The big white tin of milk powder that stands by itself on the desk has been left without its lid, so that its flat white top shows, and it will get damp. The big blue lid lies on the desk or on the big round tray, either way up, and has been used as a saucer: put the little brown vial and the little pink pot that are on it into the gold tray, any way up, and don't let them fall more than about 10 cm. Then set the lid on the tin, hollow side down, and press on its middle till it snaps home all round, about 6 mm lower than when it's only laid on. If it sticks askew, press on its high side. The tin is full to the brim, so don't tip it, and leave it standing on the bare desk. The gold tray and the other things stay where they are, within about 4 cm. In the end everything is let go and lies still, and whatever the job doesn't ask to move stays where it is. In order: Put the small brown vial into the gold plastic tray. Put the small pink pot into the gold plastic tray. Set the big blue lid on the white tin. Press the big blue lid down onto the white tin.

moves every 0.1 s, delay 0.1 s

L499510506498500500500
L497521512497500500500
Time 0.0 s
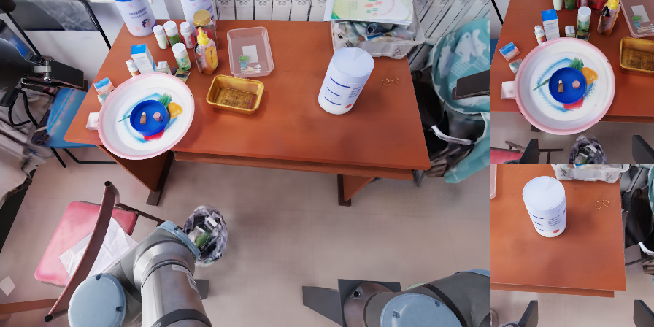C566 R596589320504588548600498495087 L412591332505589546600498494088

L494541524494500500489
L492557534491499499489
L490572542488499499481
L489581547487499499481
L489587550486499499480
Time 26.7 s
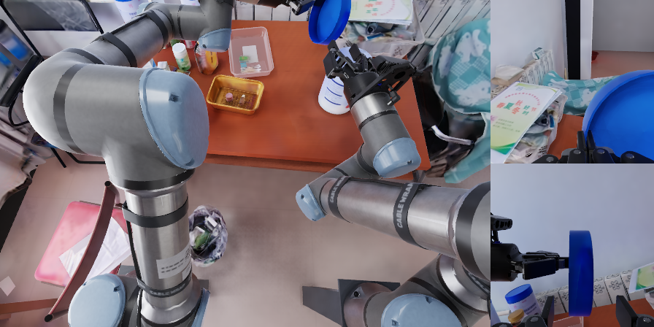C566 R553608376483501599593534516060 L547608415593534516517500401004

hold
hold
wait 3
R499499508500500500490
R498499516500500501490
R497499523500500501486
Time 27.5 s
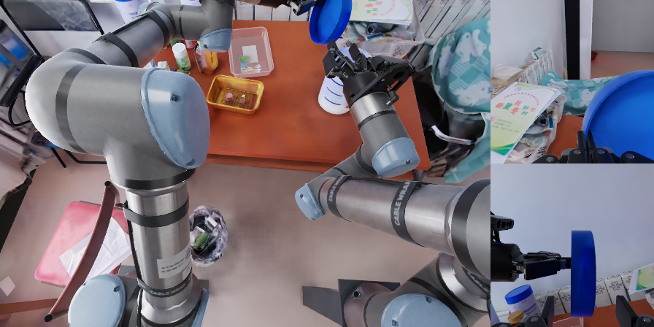C566 R553608377483500599593534516060 L548608415593534515516500401004

R496499526500500501487
R496500526500500500494
R496500525500500500495
R497500519500500500460
R498500513500500500460
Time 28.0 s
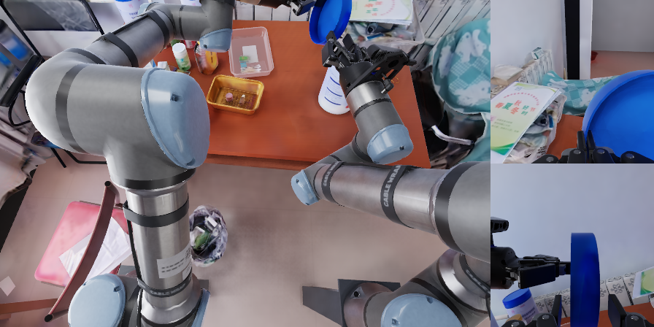C566 R552607384483500599593534516046 L548609415593534515516500401004

R499500508500500500460
R499500504500500500460
R500501502500500500469
R500501501500500500471
R500501500500500500471
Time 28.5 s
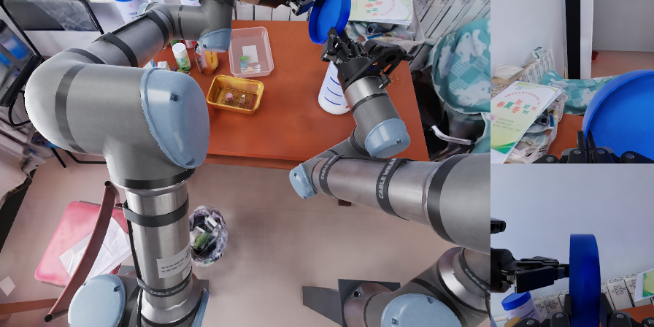C566 R551607386483500599593534516028 L547609415593535516517500401004

R500500500500500500471
L501499499
L502499499
L502499499
L502499498
L502499498
L502499498
L502499498
L501499498500500499516
L501499498500500500516
L497498498500500500516
L493496497500500500516
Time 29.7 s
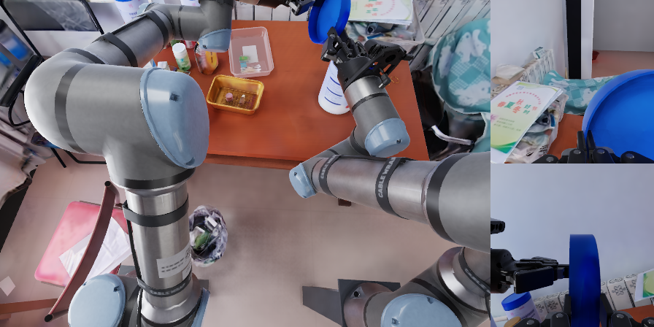C566 R551607387483500599593534516028 L547609415593534516517500401008

L485494496500500500508
L478492496
R504501497500500493490 L470489495
R508502496501499486490 L464487494
R516504494502497473490 L465485491499500502500
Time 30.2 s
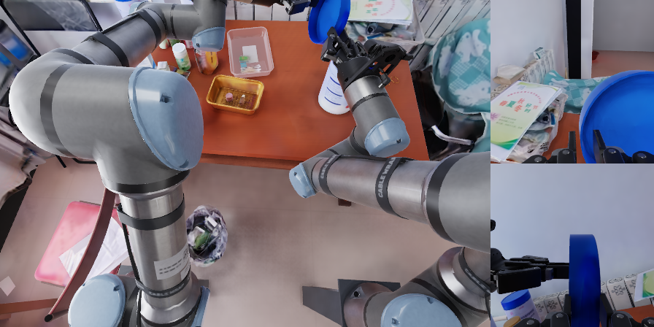C566 R551608387483500599593533516028 L542606414592535516517500401020

R522504492503495462490 L468483490498499504500
R528505490504494453490 L481483486496498510500
R531506488504493447490 L494484484495496515500
R533507488505493443490 L509485482494495520500
R534507487505492441490 L521485479493494524500
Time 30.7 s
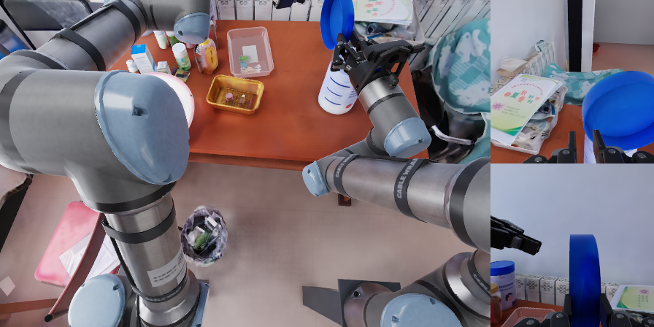C566 R558609384480505598598494521028 L534602411590541517519499402020

R535507487505492440490 L528487478492493526500
R535507487505492440490 L532490477491493528500
R535507487505492440490 L534496477491493528500
R535508487505492440490 L534501477491493529500
R536509487505492439490 L535509477492493529493
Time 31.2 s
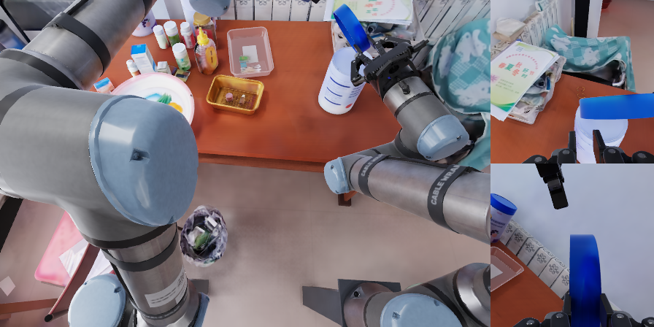C566 R569612381478514596573437526028 L542599405574565518526496404020

R536511487505492437490 L535517477491492529493
R530521489505492442490 L535525478491492529488
R524530491505493446490 L534530478491492528488
R516536494504494457490 L532532479492493527489
R510540496503496466490 L530533481493494525491
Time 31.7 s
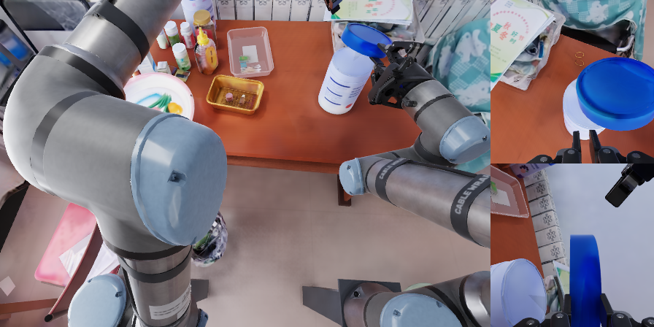C566 R578617378481522596521406526028 L553603398550585516535497406011

R505531498502497477490 L526530483494495522492
R503521498501498486490 L523528485494495519494
R500512499500499492490 L519523488495496515495
R500506499500499496490 L515519491496497512500
R499503499 L511513494497498508500
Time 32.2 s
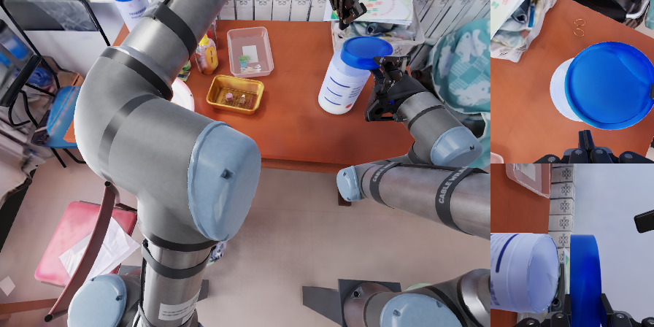C566 R580625377484524596497403524028 L560611393529595512540499409002

L507509496498499505500
L504506498
L503504499
L502504500
L502503500
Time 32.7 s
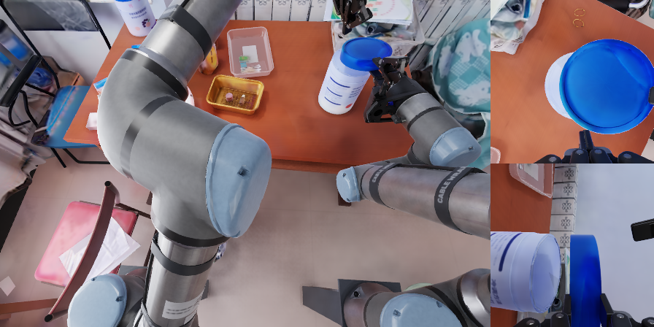C566 R580626377484524596495403524028 L562614392524597511542500409000

L501503500
L501502500
hold
hold
hold
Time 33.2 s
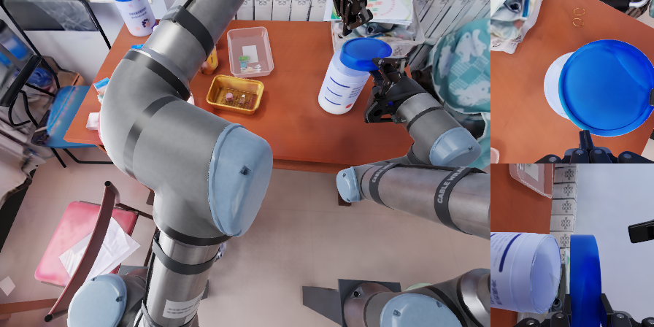C566 R580626377484524596495403524028 L562614392523597510542500409000

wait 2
R499504511
R497508522
R496512532
R495516538500501501490
R496518532
R497518525
R498519515
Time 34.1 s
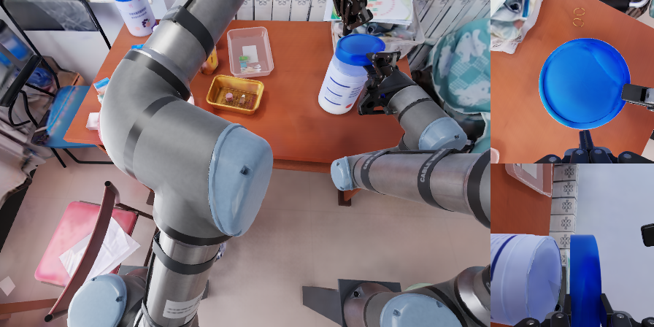C566 R579629385484524596496403524028 L563614392523597510542500409000

R499519508
R500517503
R501516499
R501514497
R501513495
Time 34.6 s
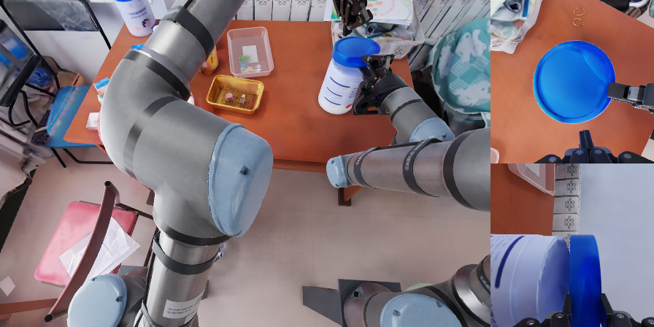C566 R578634388484524596497403524028 L563614392523597510542500409000

R501510495
R501507497
R500505498
R500503499
R500502499
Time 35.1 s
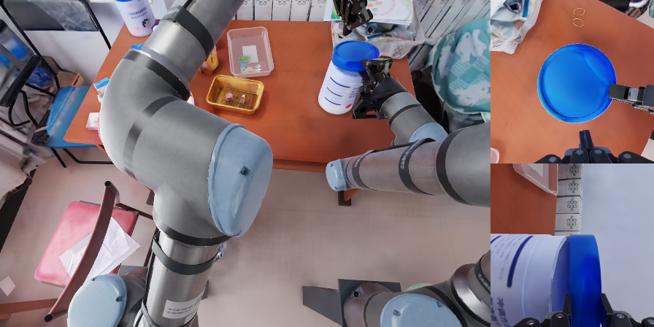C566 R579637387484524596497403524028 L562614392523597510542500409000

R500502499
hold
R500500499500500500514
R500498499500500500505
R501497495500500500505
R502497490500500500505
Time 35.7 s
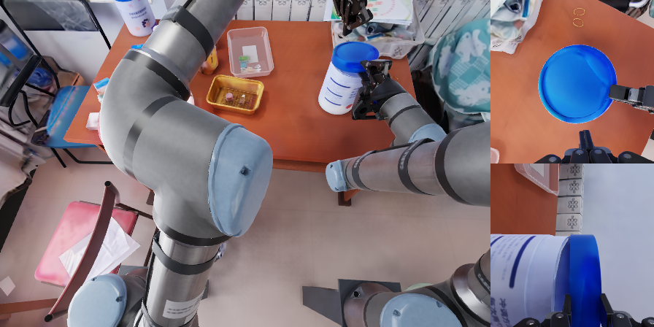C566 R579637386484524596497403524030 L562614392523597510542500409000

R503496485
R503496481
R505493469500500500510
R507490458500500500510
R510488442500500500540
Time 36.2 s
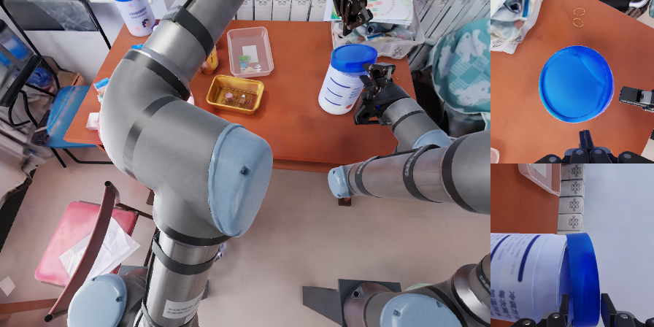C566 R579637381484525596497403525033 L562614392523597510542500409000

R512486430501500500540
R511487434501500500540
R510488441501500500540
R507491459501500500529
R505494475500500500514
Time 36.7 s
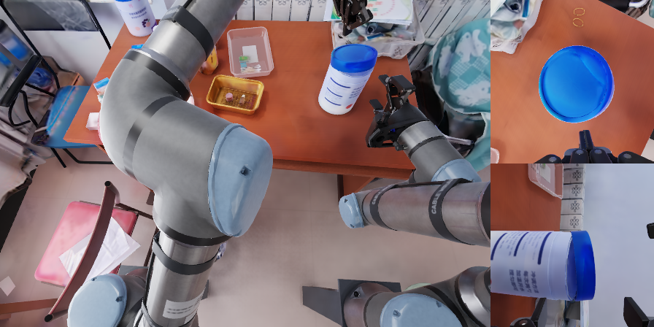C566 R582633363484525596496403524077 L562614392523597510542500409000

R503496486500500500506
R501497494
R500498497
R500498499
hold
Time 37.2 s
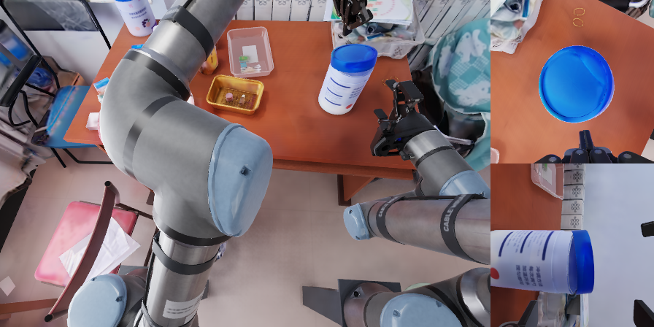C566 R583632358484525596496403524087 L562614392523597510542500409000

hold
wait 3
L510505499501500499499
L521511498
L541521496501500498499
L558531494501500497499
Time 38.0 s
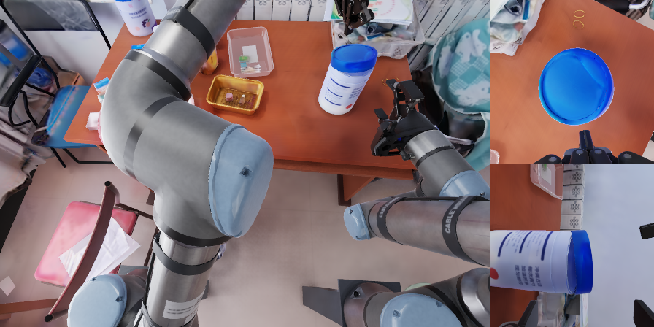C566 R583632358484525596496403524087 L564615392524597511542500409000

L561535494501500497499
L558538493
L543538493
L529537494
L517531494
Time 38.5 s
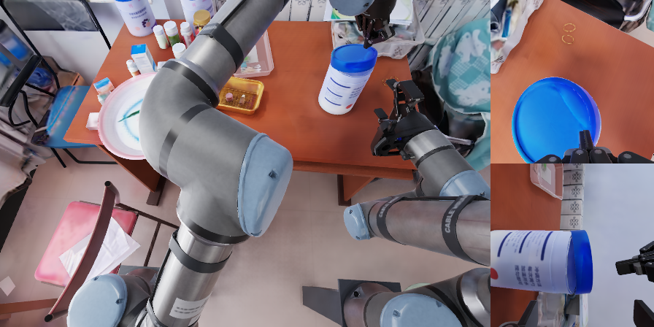C566 R583632358484524596496403524087 L580624390526596512542500409000

L510526495
L506521495
L504517494
L503515494
L502513494
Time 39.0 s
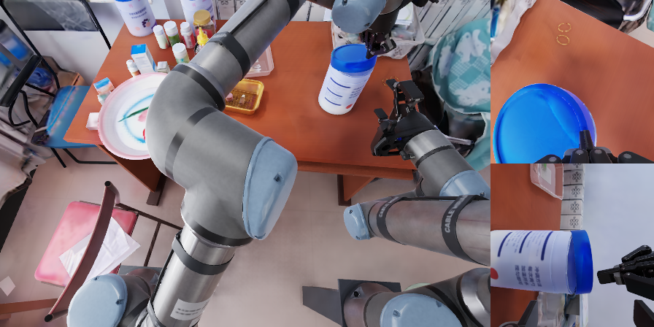C566 R583632358484524596496403524087 L583632389526596512542500409000

L502510494
L502509494
L502509493
L502509493
L502504494
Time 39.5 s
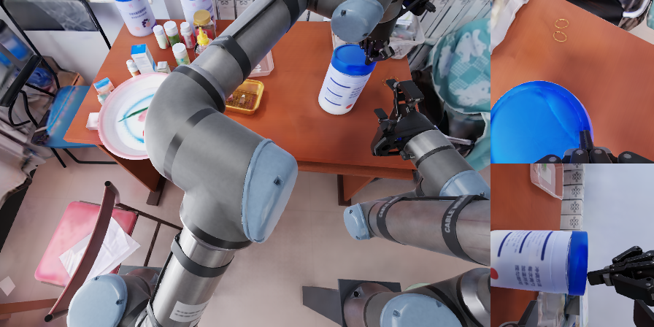C566 R583632358484524596496403524087 L584635387526596512542500409000

L501500495
L499496502
L497490508
L493488522
L488489535
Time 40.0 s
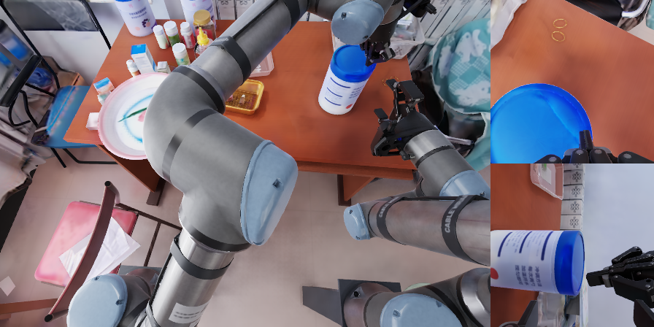C566 R583632358484525596496403524087 L584635387526596512542500409000

L487493539
L487494540
L490496530
L493498520
L496500511
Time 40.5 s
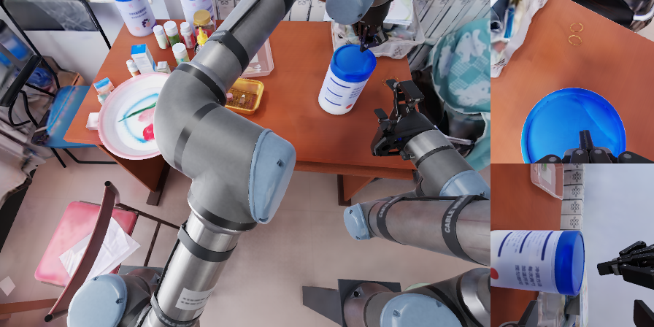C566 R583632358484525596496403524087 L581632397526596512542500409000

L498501506
L499502503
L500502501
hold
hold
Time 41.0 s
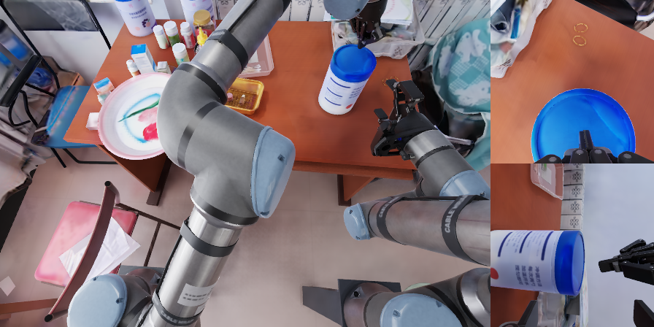C566 R583632358484525596496403524087 L580632399526596512542500409000

hold
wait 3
L500511499
L501521499
L501525499
L501524499
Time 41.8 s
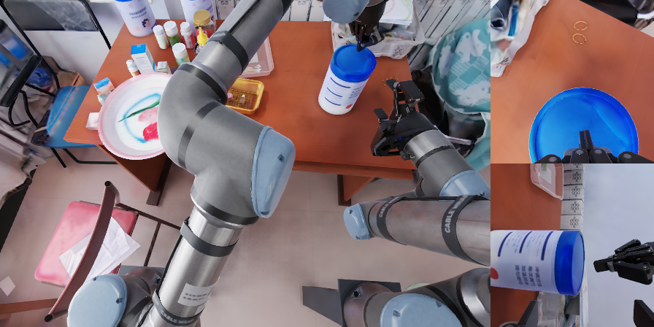C566 R583632358484525596496403524087 L580635399526596511542499409000

L500518499
L500513499
L500508499
L500505500
L500504500
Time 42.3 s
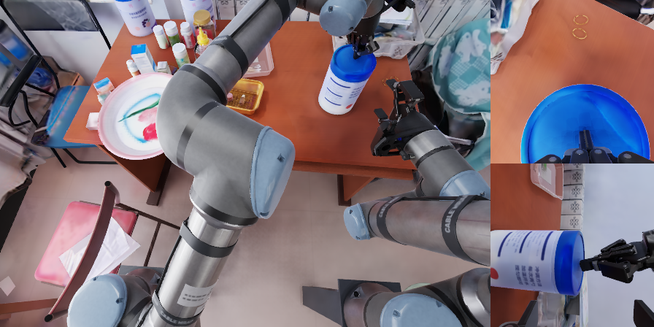C566 R583632358484525596496403524087 L580641399526596511541499409000

L500504500
L500505500
L500506499
L500504499
L500502500
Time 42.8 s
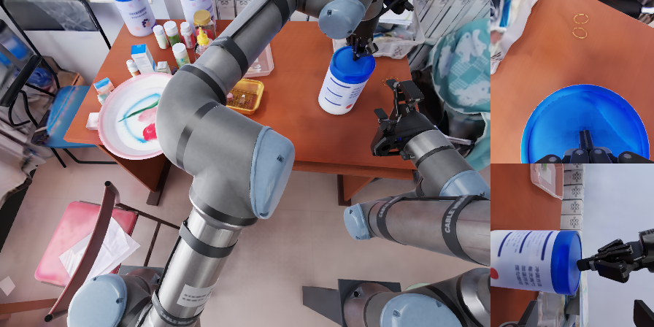C566 R583632358484525596496403524087 L580643399526596512541500409000

hold
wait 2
L500491499
L500481499
L493463496500500500532
L487447494501500500532
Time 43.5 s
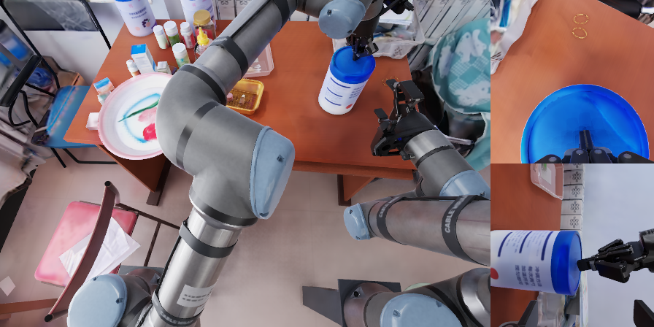C566 R583632358484525596496403524087 L580642399526596511541499409000

L479438490501500500540
L473431488501500499540
L474439489501500500540
L477448490500500500540
L483465492500500500540
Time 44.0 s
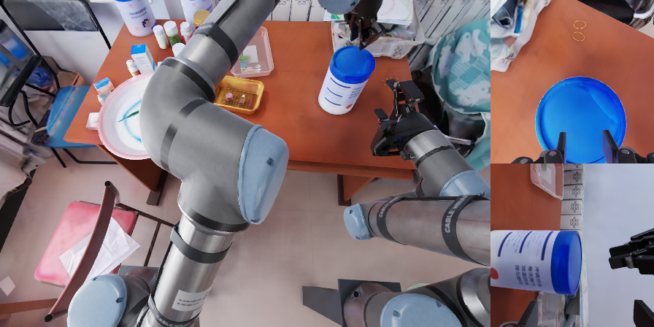C566 R583632358484525596496403524087 L574625396526596512541500409039

L489477495500500500540
L494485497501500499540
L497490499501500499527
L498494499501500500514
L499495500500500500508
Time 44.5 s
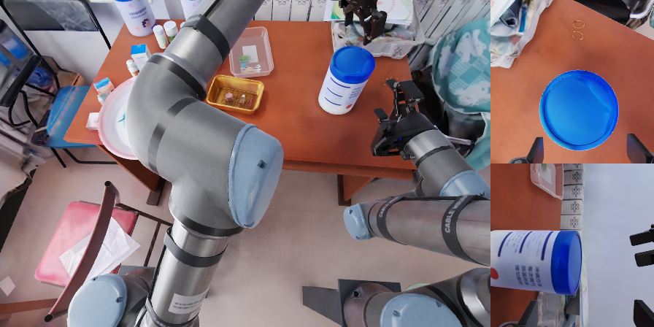C566 R583632358484525596496403524087 L571619395526596512541500409082

L499496500
L499497500
hold
hold
hold
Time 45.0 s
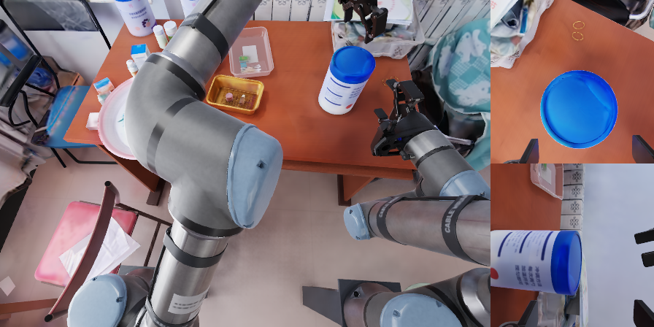C566 R583632358484525596496403524087 L571618395527596512541500409087

L500502500
L500503500
L500503500
L500503500
L500503500
L500502500
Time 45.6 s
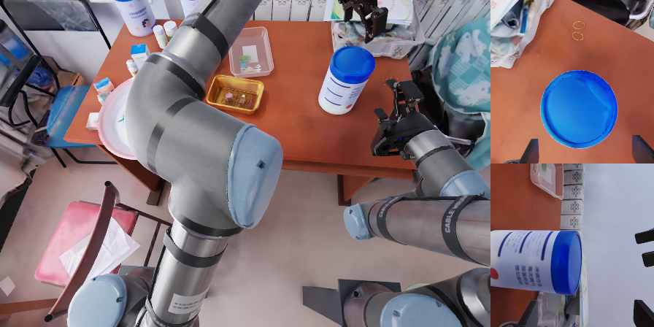C566 R583632358484525596496403524087 L571618395526596512541500409087

hold
hold
hold
hold
hold
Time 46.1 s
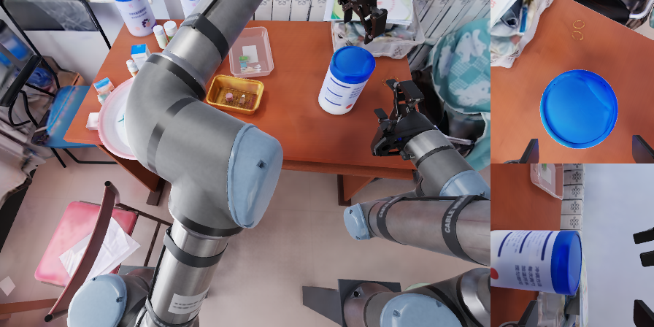C566 R583632358484525596496403524087 L571618395526596512541500409087

hold
hold
hold
hold
hold
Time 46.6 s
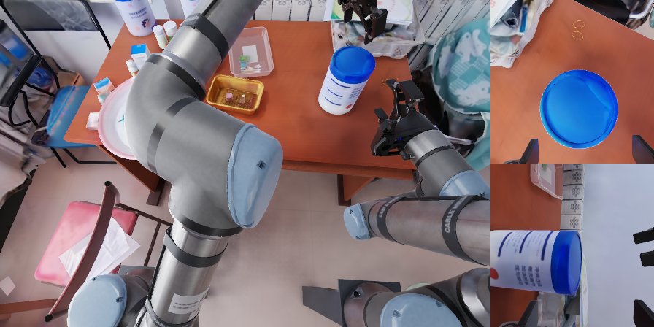C566 R583632358484525596496403524087 L571618395526596512541500409087

hold
hold
hold
hold
hold
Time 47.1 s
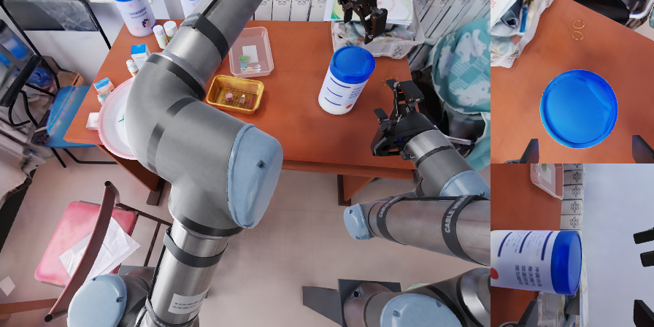C566 R583632358484525596496403524087 L571618395526596512541500409087

done
